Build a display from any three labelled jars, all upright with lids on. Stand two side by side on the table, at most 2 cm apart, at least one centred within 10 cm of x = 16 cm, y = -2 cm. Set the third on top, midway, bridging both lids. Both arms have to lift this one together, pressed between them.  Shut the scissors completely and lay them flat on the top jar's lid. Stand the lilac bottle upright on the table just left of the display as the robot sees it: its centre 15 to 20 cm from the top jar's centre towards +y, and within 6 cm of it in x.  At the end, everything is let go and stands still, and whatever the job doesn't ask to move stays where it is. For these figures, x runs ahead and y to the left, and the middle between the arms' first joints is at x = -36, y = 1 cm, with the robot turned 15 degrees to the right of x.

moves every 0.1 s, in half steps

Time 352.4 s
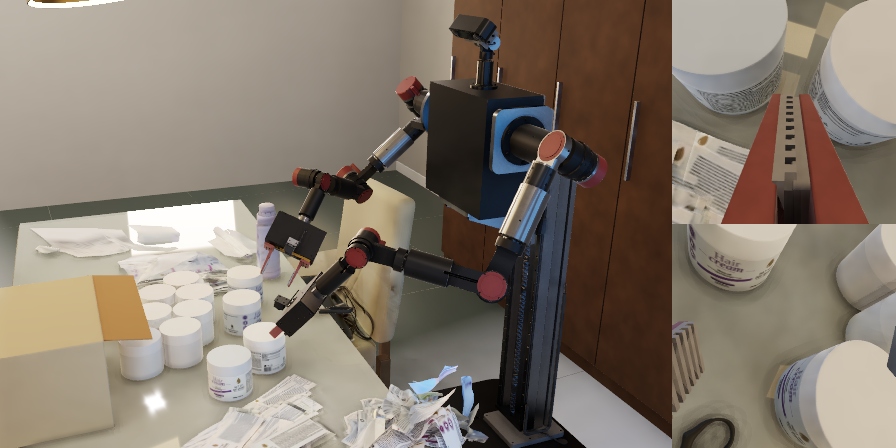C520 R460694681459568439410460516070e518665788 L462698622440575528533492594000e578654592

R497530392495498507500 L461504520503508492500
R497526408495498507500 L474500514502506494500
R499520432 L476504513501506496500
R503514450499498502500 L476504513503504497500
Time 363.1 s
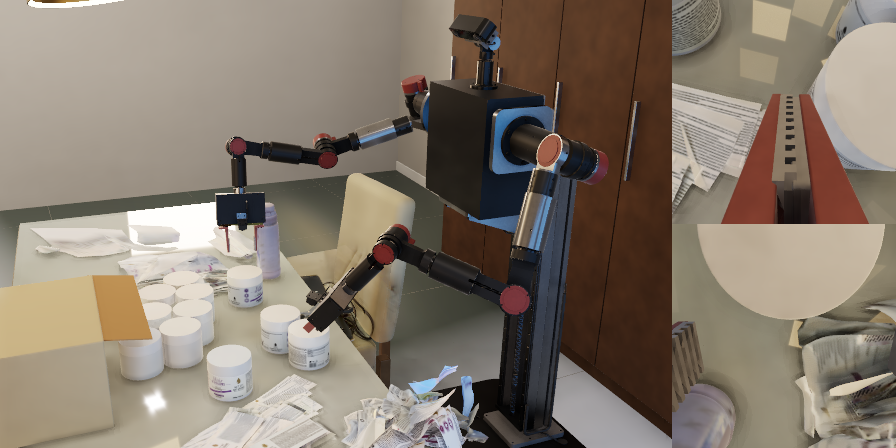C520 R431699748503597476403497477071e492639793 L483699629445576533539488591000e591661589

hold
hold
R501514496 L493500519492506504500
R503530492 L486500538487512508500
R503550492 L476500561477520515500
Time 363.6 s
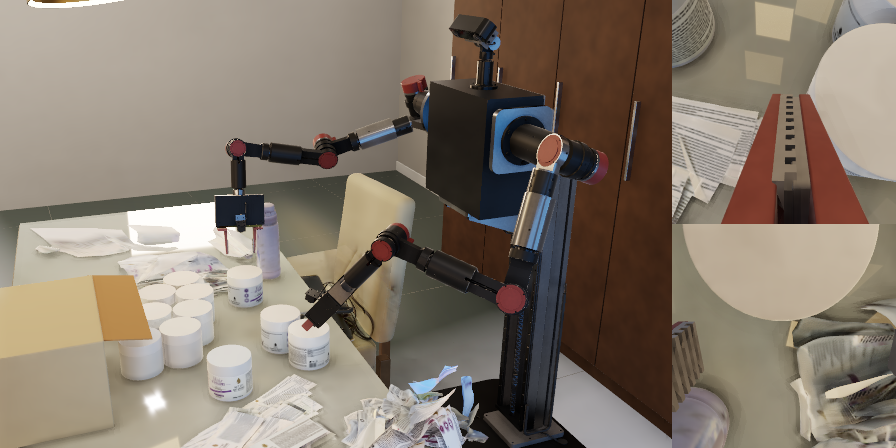C520 R430702748502597475403496478071e493639793 L481699633444577530545498589000e588661592

R503564491502500501500 L466502581467528522500
R502564494 L459502600461536526500
R501558498 L456502610456538529500
R502540494 L455500613455538530500
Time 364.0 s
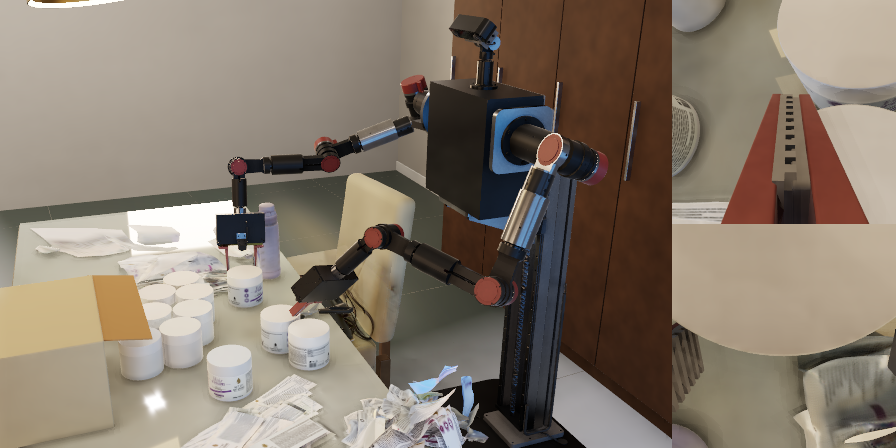C520 R430715747502597476403496478071e494641791 L472700655435573523563534569000e581662604

R503524486 L455500613455540530500
R510512472496500499500 L455500613455540530500e473504592
R518506462490500498500 L454500615455540530500e480504603
R523506455486502497500 L458504617458538527500
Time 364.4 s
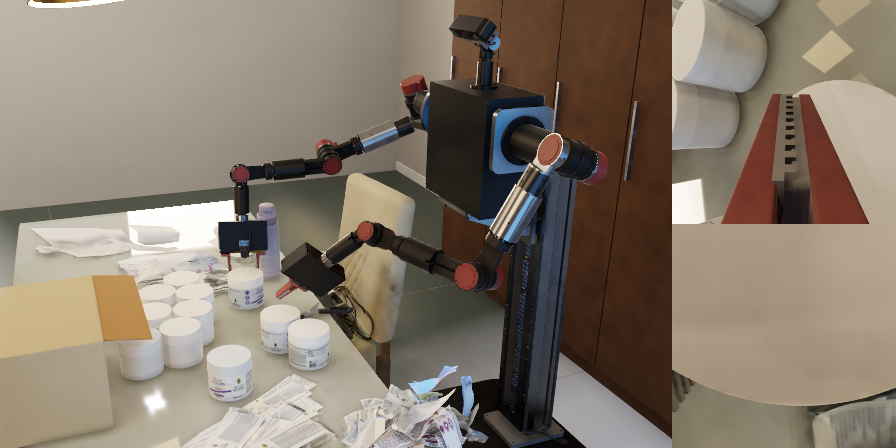C520 R433718740503596472403496478071e496643789 L462701679426564520567568530000e574661622

R528506453484502496500 L457506612456538529500
R529506451484500496500 L469532585467530522500e494494581
R529508451485500495500e519518482 L481560557480520514500e514506579
R527506450487502495500e520516480 L495574532492508505500
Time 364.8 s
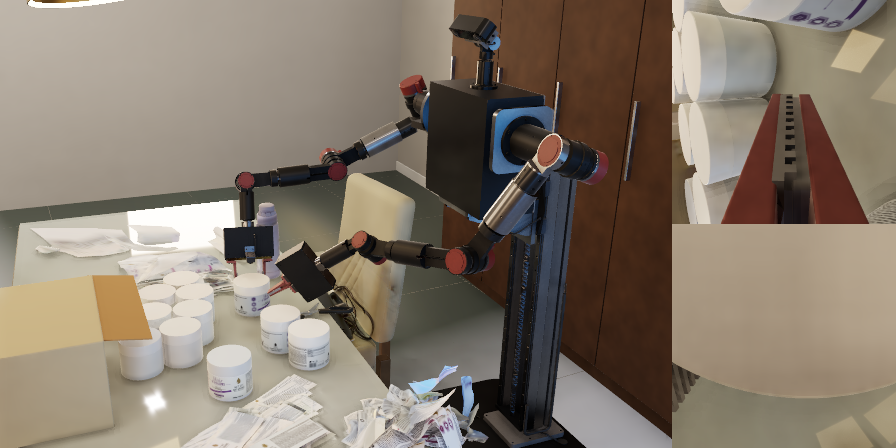C520 R439719730505592461402497479071e500647787 L455710695421558522559581501000e572659637

R529504449489502496500 L499574508
R523502461494500498500 L500556500
R516502474 L501538503e509500529
R507502488 L501518503e509502522
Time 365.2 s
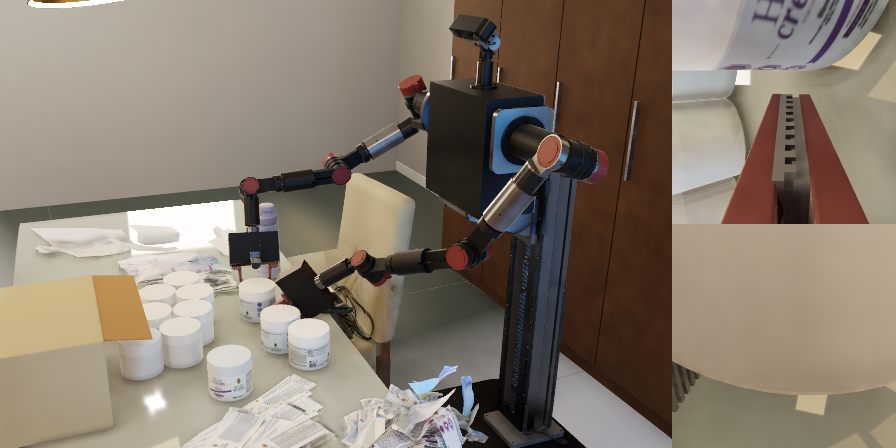C520 R443720722506590457402497479071e502649784 L455721695421558521559581500000e573659643

R501500496 L502504505
hold
hold
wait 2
L490496505
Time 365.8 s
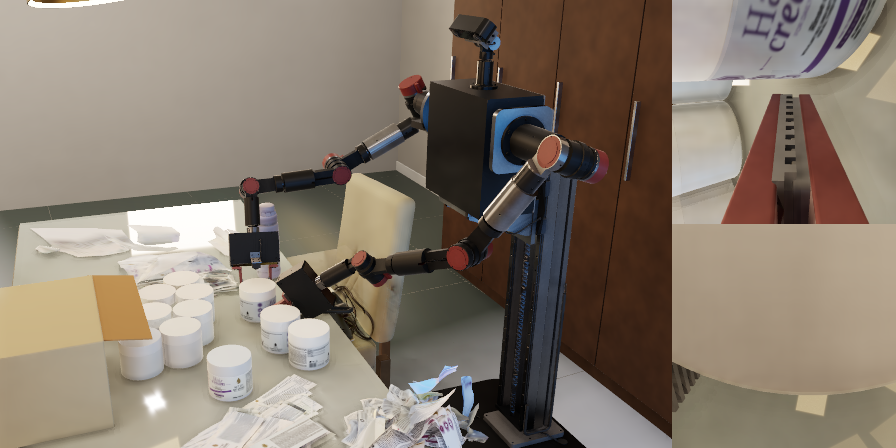C520 R443720722506590457402497479071e502649784 L455721696421558521559580500000e573658644

R501500498 L481494510
R499498497 L483490513
R497496497 L488490515
R497496497 L493492512
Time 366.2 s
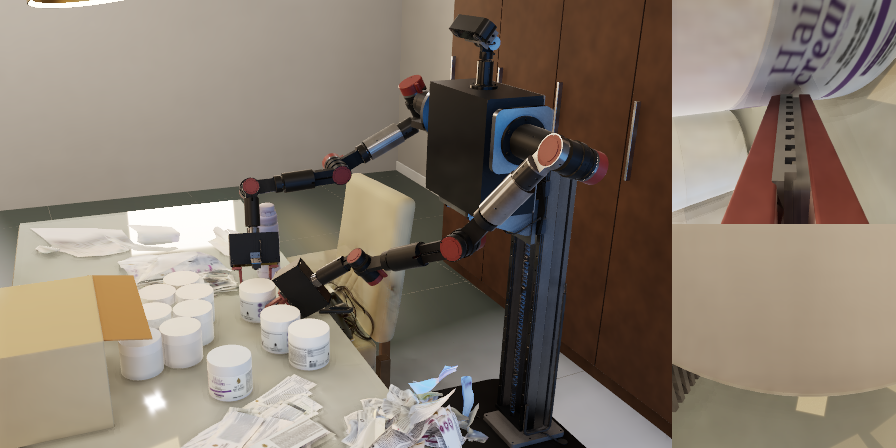C520 R443720722507590457402497479071e502649784 L452720698421558521559580500000e570655647

R499498497 L496492511
R501498498500500500487 L498494506
R501498498500500500487 L499496502
R501498498500500500492 L499496502
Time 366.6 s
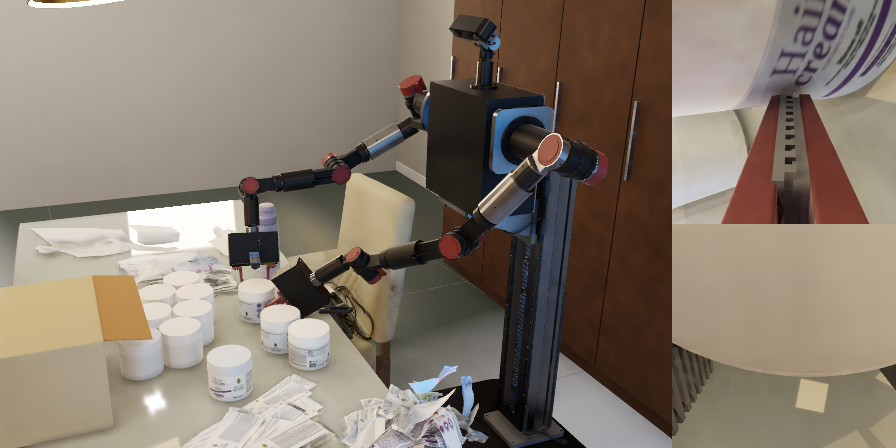C520 R443720722506591458402497480063e502649784 L452720698422559520560580501000e569654648

R501496498 L501494504
R501486498 L501486504
R501478498 L499478502
R503466499500498500506 L499462502
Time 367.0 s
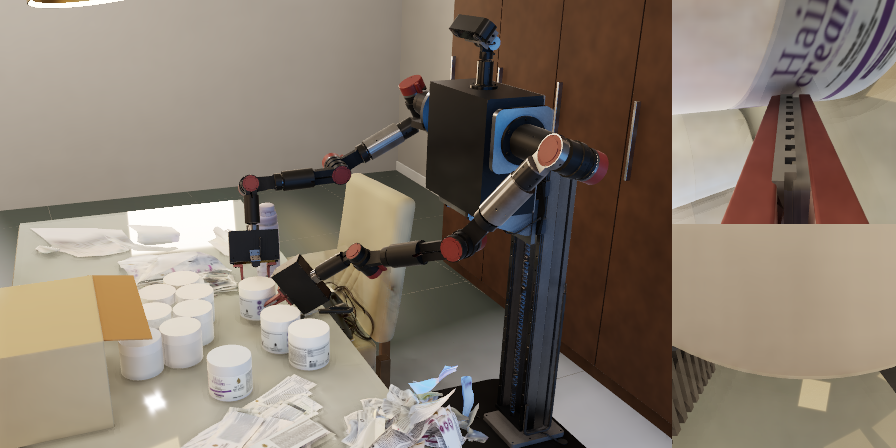C520 R443717722506591459402498481062e502649784 L452717698422559520560580500000e570655647

R501452498 L501450504
R501438498 L501440503
R501428498 L499428502
R501424498 L499424504
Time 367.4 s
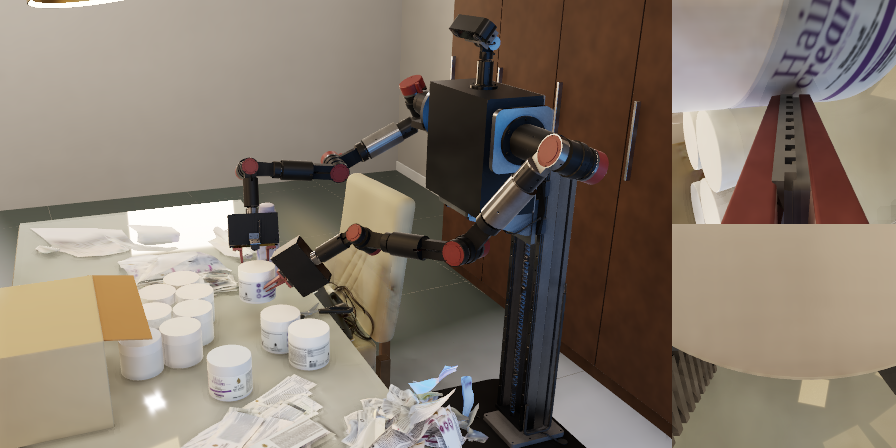C520 R443704723507591459402498481061e501647784 L452703698422559520560580500000e571657644

R501424498 L499424504
R501440498e497488486 L499440504e504500508
R501456498e498490487 L499454504e506500513
R503478497 L501476504
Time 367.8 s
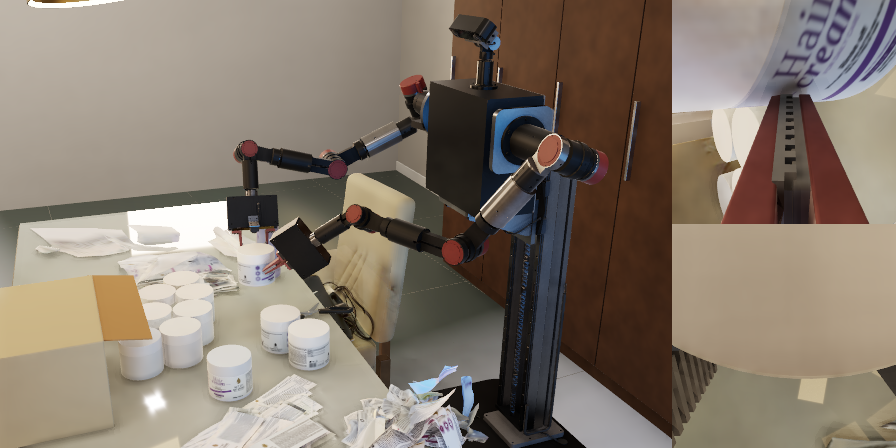C520 R443693723506591459402498481061e499644782 L452692698422559520560580500000e571656645

R501494496 L501494503
L499496502
L499496504
L499498504
R501498498 L499496504
R501498498 L499496504
R503498497 L499496504
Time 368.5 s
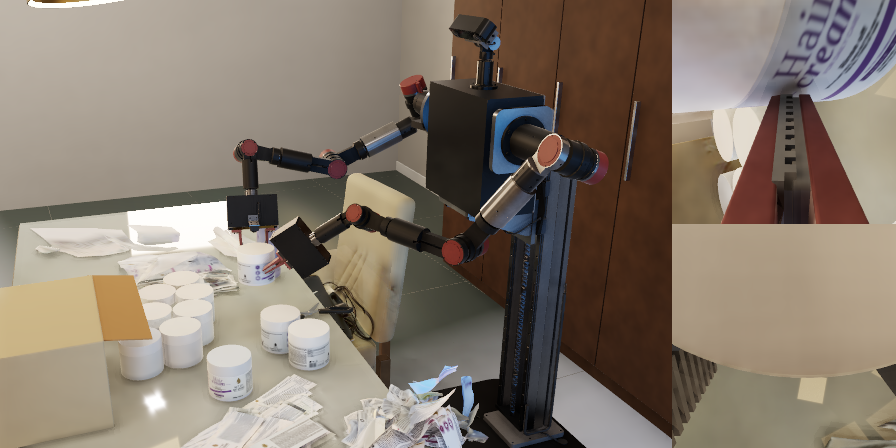C520 R443692723506591459402498481061e499644782 L452692698422559520560580500000e571656645

R503498497 L499496504
R501498498 L499496502
L501496503
R501496496 L501496504
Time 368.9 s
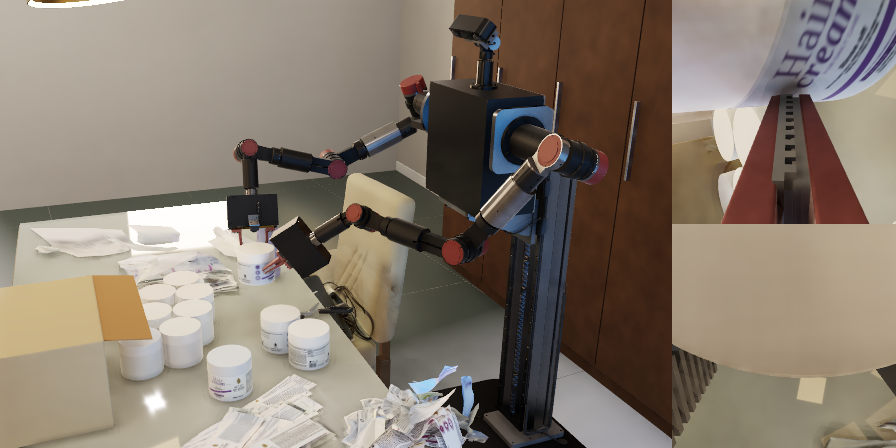C520 R443692723506591459402498481061e499644782 L452692698422559520560580501000e571656645

R501498496 L499496504
L499498504
L499498504
L499496504
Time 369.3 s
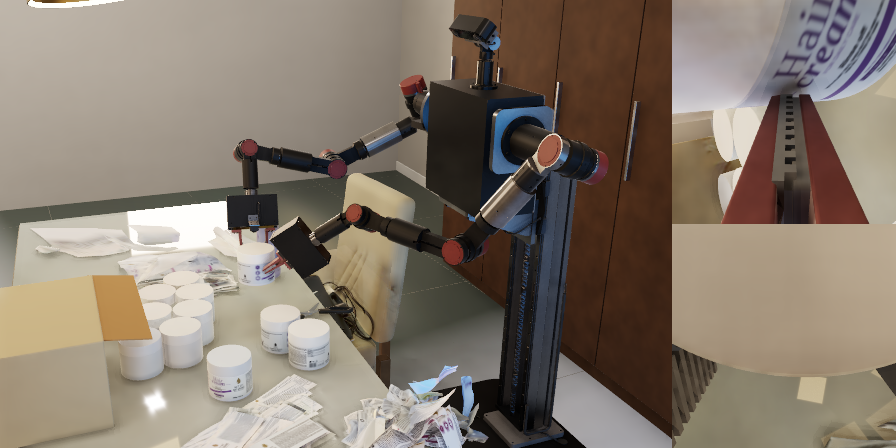C520 R443692723506591459402498481061e499644782 L452692698422559520560580500000e571657644

L499496504
R509498486 L506496489
R517498472 L514496479
R528498453 L525498460
R537498439 L536500443
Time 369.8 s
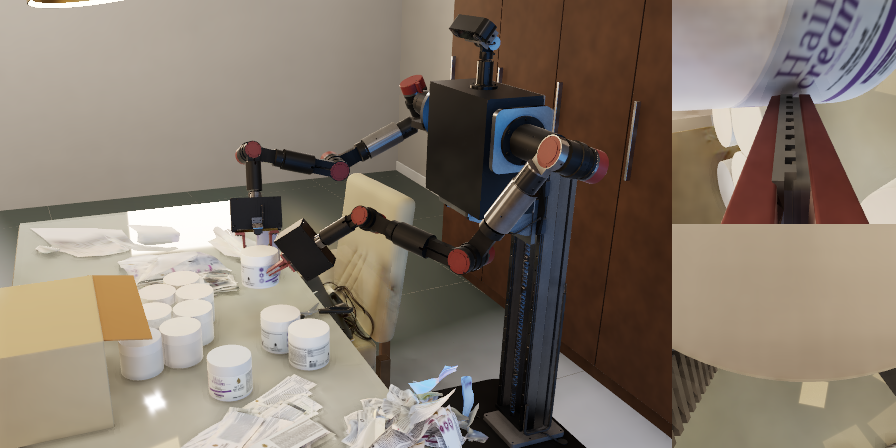C520 R447692715506591459402498481061e501645778 L456691691422559520560580500000e575661639

R540498431 L538502435e546542461
R540498430 L538502435e546538466
R541496428 L538502435
R541496428 L538500435
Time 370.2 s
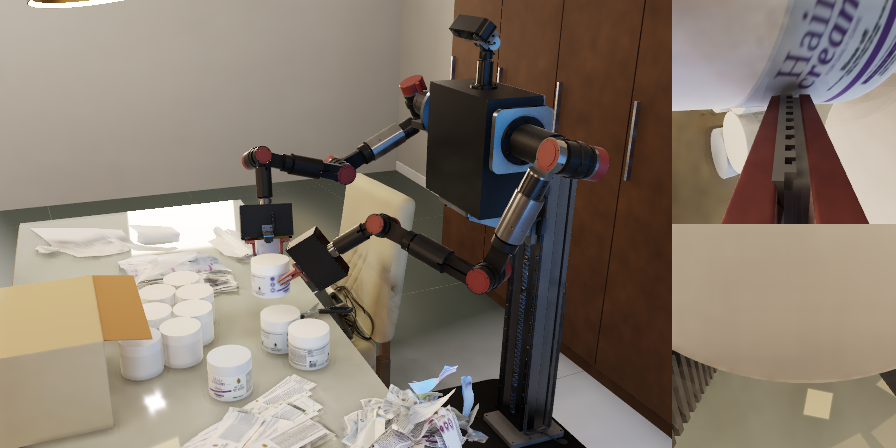C520 R456692701507591459402499481061e505645770 L465691676422559520560580500000e584668629

R540498430 L538502435
R540498430 L538502435
R542496430 L538500435
R542496430 L538500435
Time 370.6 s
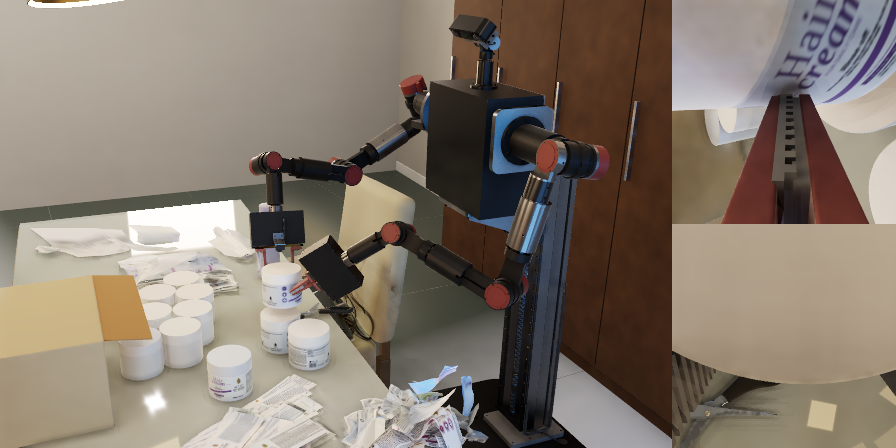C520 R464693686507591459402499481061e510643761 L473691661422559520560580500000e592672617

R540496430 L538502435e545512452
R540496430e527482455 L538502435e546508451
R534504440e524486462 L532508448
R529510451 L524514458
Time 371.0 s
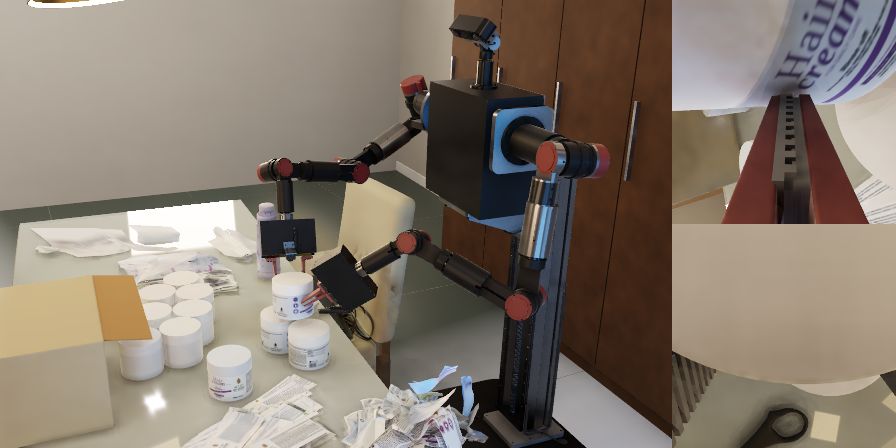C520 R471694673507591459402499481061e514640754 L481692648422559520560580500000e600673608

R513514475 L511518481
R505516493 L503518499
R501514496 L501516504
R501512496 L499512504
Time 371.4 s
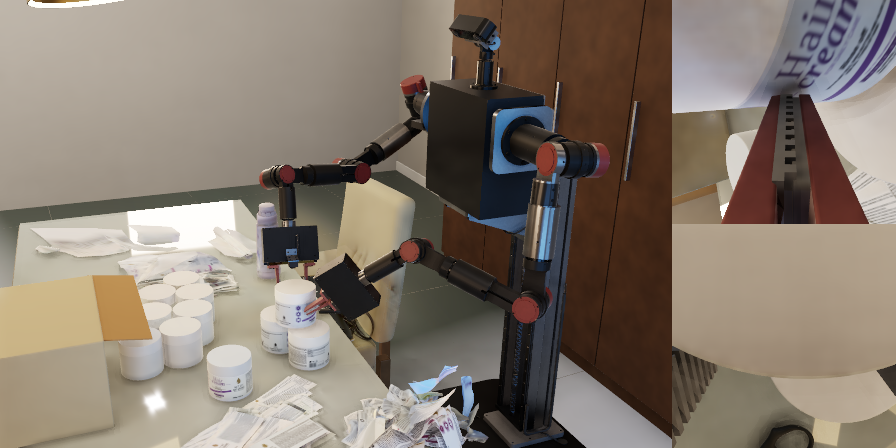C520 R472697671507591459402498480060e515640753 L482696646422559520560580500000e603674606

R501504496 L499504502
hold
L501498504
L501498504
L499498504
L499498504
L501498504
L501498504
L499498504
L499496504
L499496504
L499498504
L501498504
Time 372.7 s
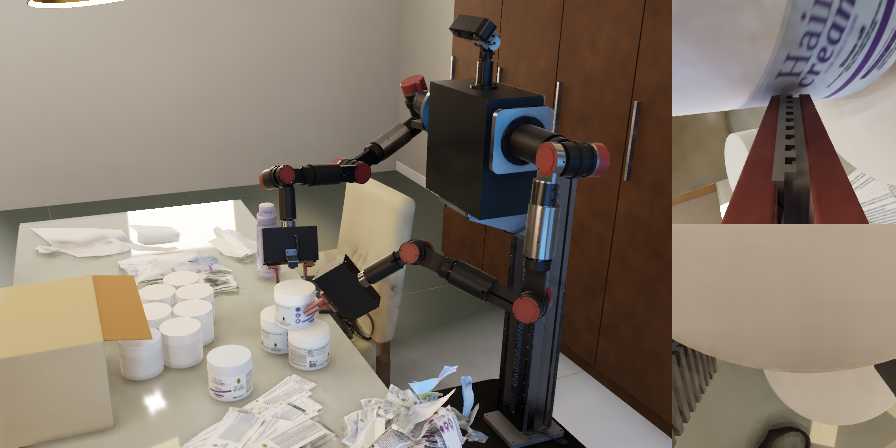C520 R472697671506591459402498480060e515640753 L481697646422559520560580500000e604674606

R497500503498500499514 L501500498
R493504508498500499510 L500502489
R495502513 L503500486
R493500519 L508500484
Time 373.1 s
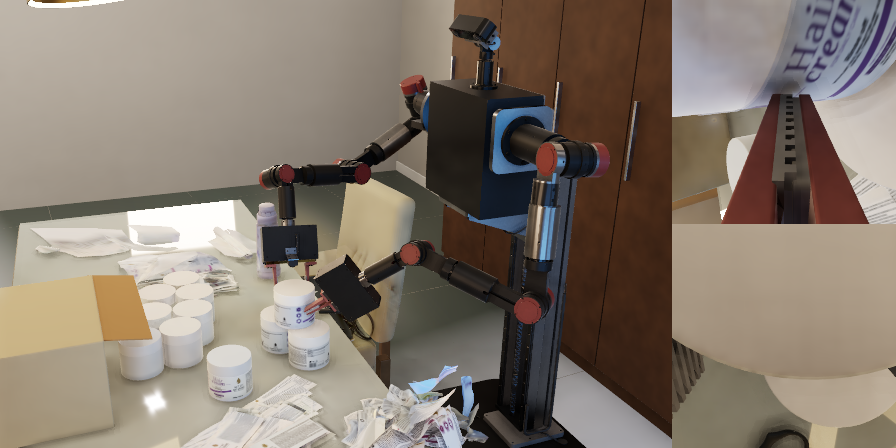C520 R472696671507590457402497479070e515641753 L482696646421558522559581501000e604674605

R496500511 L506500489
hold
hold
hold
R497498520 L506498489
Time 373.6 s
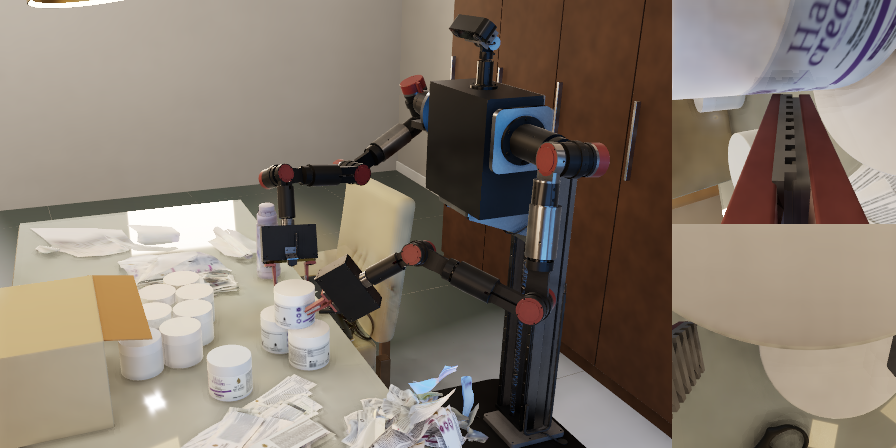C520 R472696673507590457402497479070e515642755 L482696645421557522559581501000e605673603

R493496538 L515496478
R486482563497502501500 L526488458502500501500
R483466583496504501500 L535480445502498501500
R480452597492510497500 L545476434515482499540
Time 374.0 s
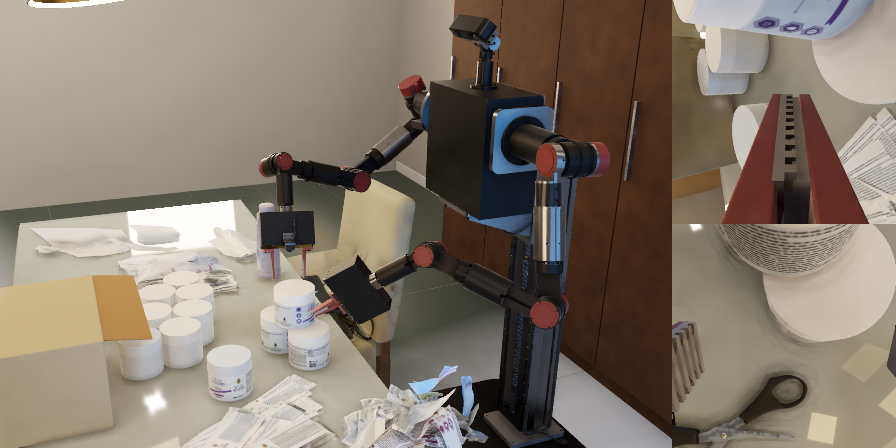C520 R469690687506589454402497481070e515649762 L488692635420556522558581506004e612672597

R479438605489512496500 L554476428530468498540
R478434607488512498500 L554480434537462497540
R478434607488512498500 L549482441539460497540
R478438609488512498500 L548484443539460499537
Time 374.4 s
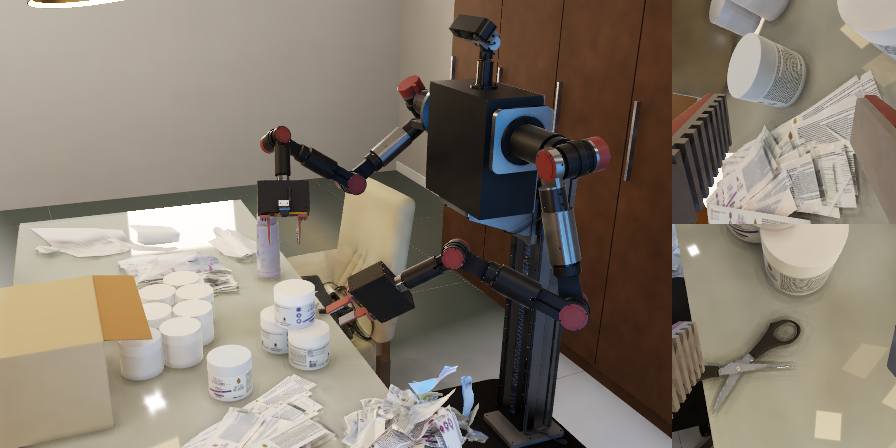C520 R464675710504584446401497490070e512655774 L499687621416552513552573544051e627675602

R476444613488512498500 L551484442539458497525
R475454616488512498500 L551484442539458497513
R474464618487510500500 L548484443539460499500e543504541
R475476623487508500500 L550484444539460497500e534502536
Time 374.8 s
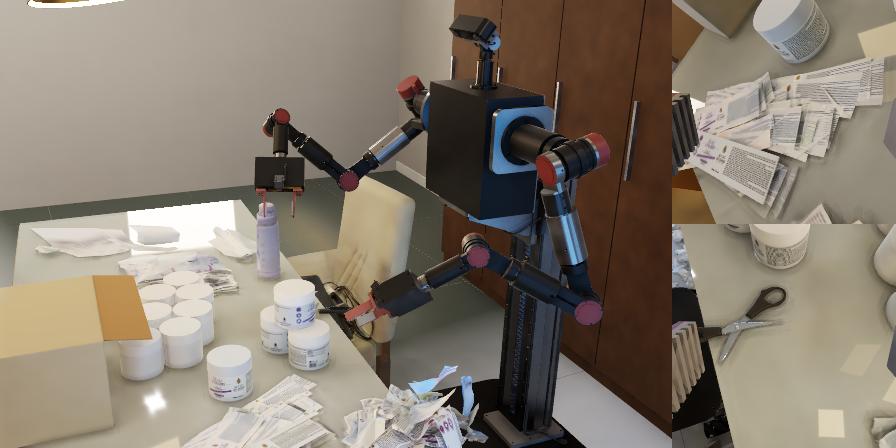C520 R459666736500578437400498498070e509656788 L510683607414551502533553578069e637677612

R474484625487508500500 L551484442539460497500
R474496625487508500500 L548484443539460499500
R476504625487508500500 L548482443539458499500
R475510627487506500500 L548480443539460497500
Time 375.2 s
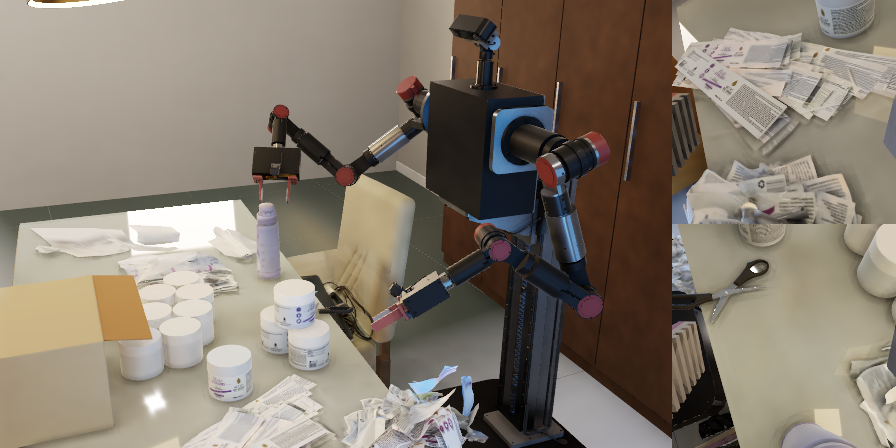C520 R454665763496571430400498503070e508657805 L521679594416554491506526596069e639678621

R473514626487504500500 L545480446539462499500e486502514
R476514613490504498500 L535484457530468500500
R478510601490506498500 L526492465523476500500
R488504555494504500500 L513496481513488500500
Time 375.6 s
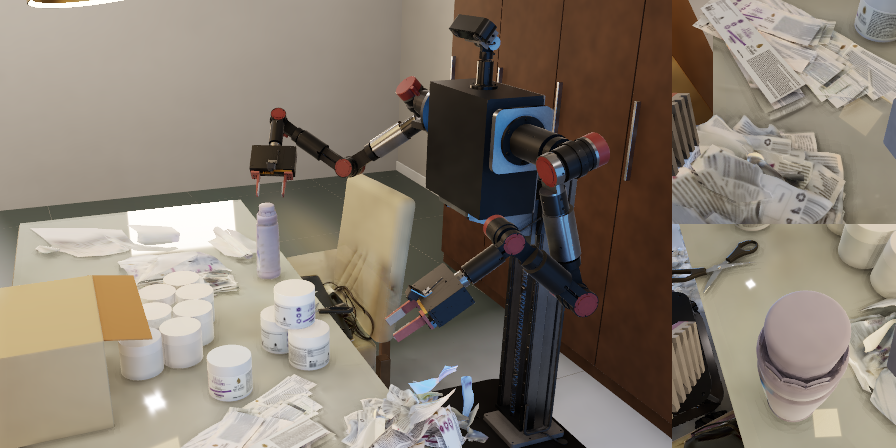C520 R449668786495565424400499506070e508655820 L528676585419557484485505599069e635678626

R497502514 L505496498e480502520
R496502516 L505496493504496499500e404502599
R496502516 L508494495504494499500e337484667
R495504519498500499500 L505490498512490502500
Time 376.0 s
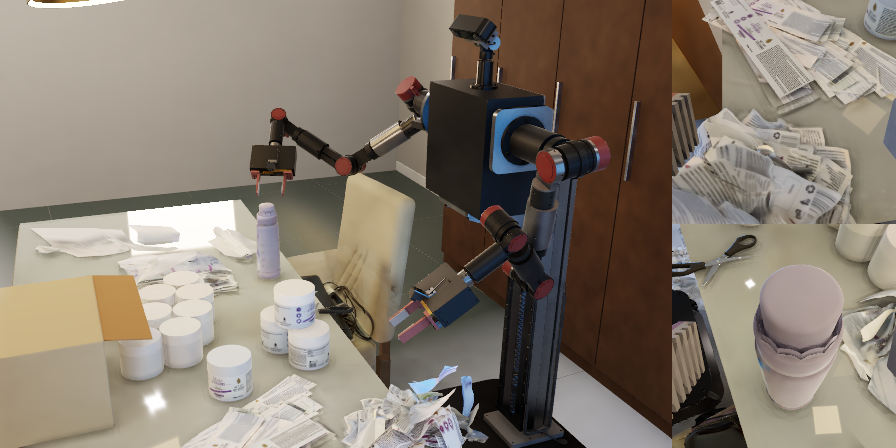C520 R449669789495565424400499506070e508654823 L530676584420558483482503598069e617676644

R496502516 L501494498510492502500e452486527
R498500506
hold
hold
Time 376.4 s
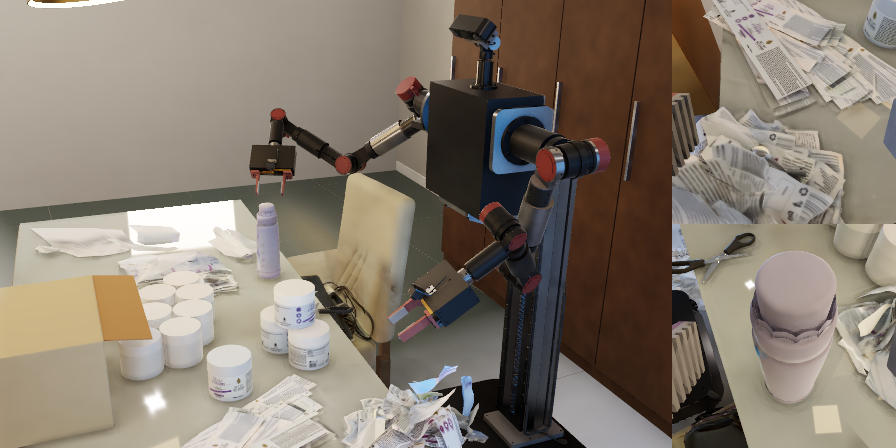C520 R448669791495565424400500506070e508654824 L530675583420558483479501598069e611675647

hold
R500514494
R499528485
R499546478
R498562476
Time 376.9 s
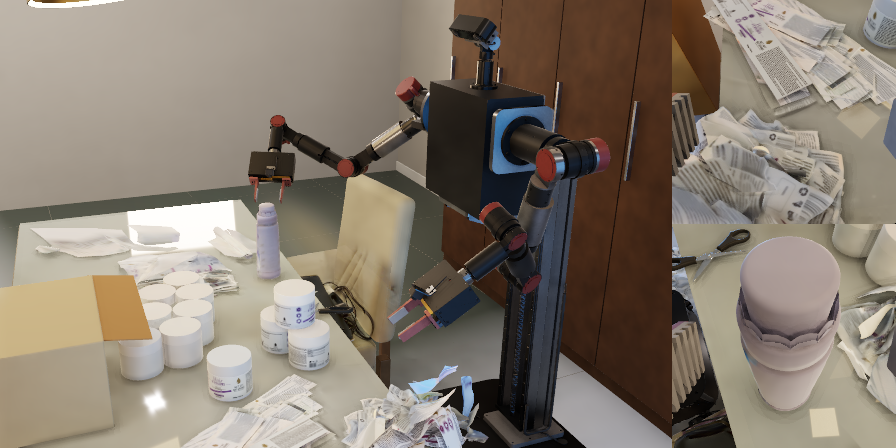C520 R447675787494564424400498506070e510656822 L530675583420558483479501598069e611675647

R498548470
R498528465
R497512467
R497502467
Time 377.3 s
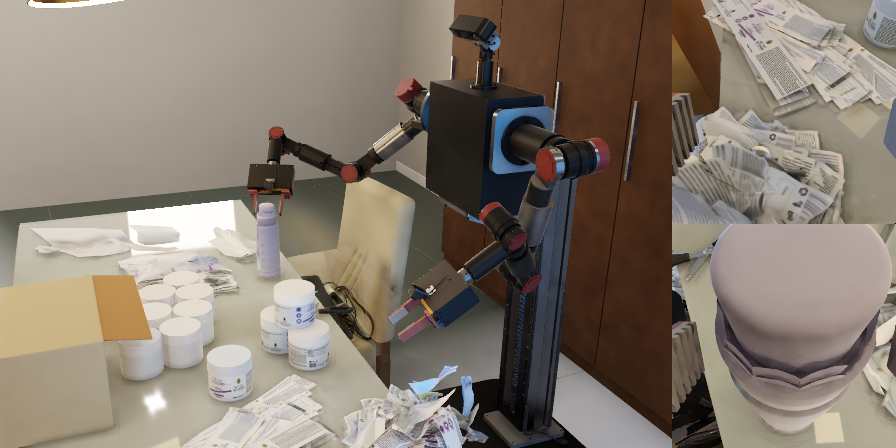C520 R447682780495564424400500506070e513659818 L530675583420558483479501598069e611675647

R498500471
R499500474
R498500487
hold
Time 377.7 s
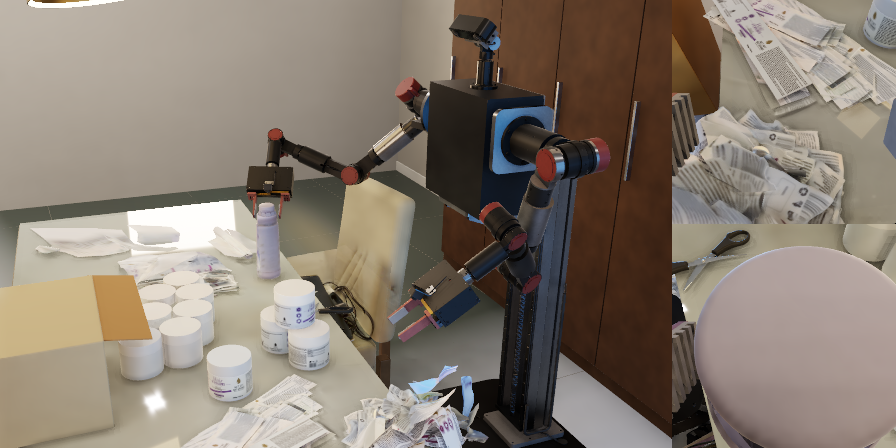C520 R447682776495564423400500506070e513660815 L530675583420558483479501598069e611675647

hold
hold
R500500500500502500465
R500500500500500500465
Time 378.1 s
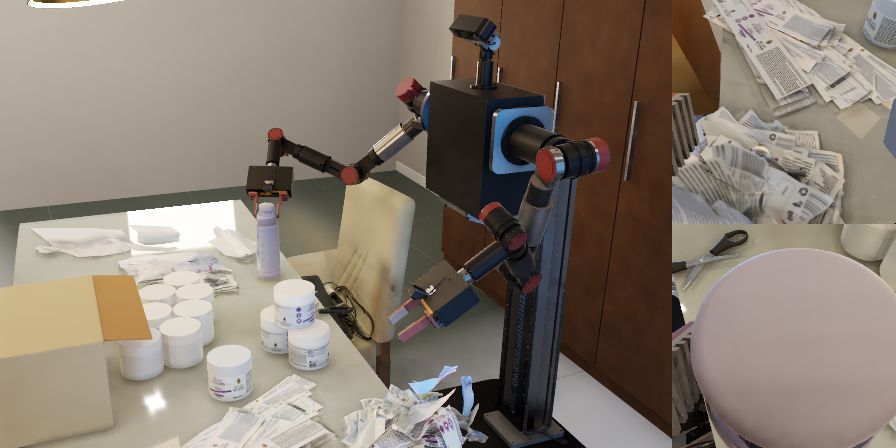C520 R447682776495564424400500506062e513660815 L530675583420558483479501598069e611675647

R500500500500500500474
R500500500500500500474
R500500500500500500474
R500488500
R502480501
R501472503
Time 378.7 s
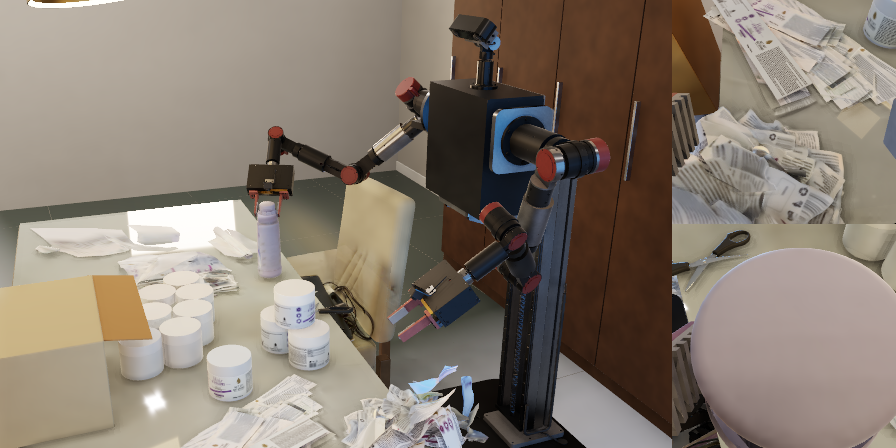C520 R447680776495565424400500506062e512660815 L530675583420558483479501598069e611675647

R499464502
R497468501
R497474501
R500486500
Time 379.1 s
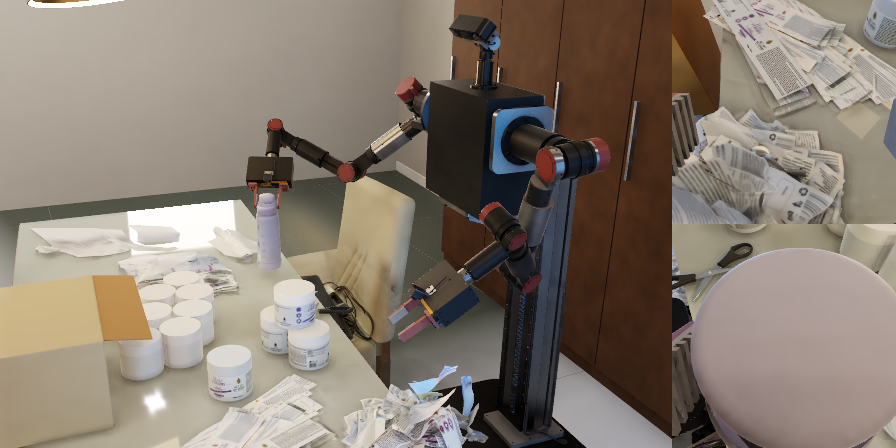C520 R447674776495565424400500506062e510658815 L530675583420558483479501598069e611675647

hold
hold
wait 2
R508500484
R518502468
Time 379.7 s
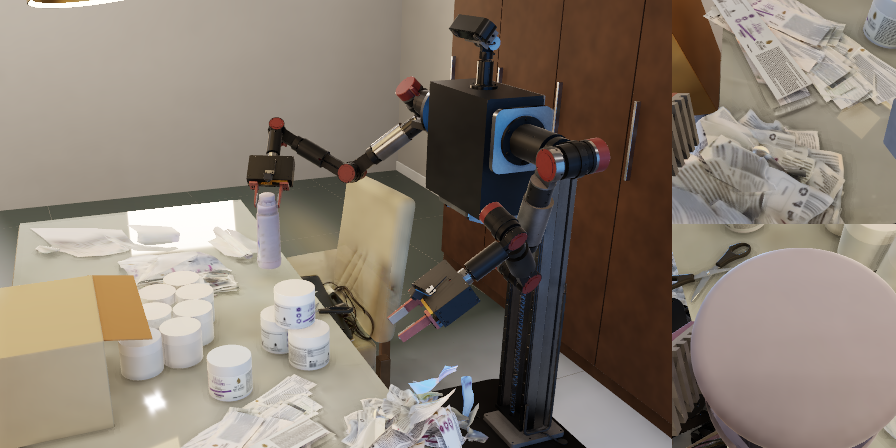C520 R448674775495565424400500507062e511659813 L530675583420558483479501598069e611675647

R533502439500496500490
R545500418
R553500402500494500490
R556502393499492502490
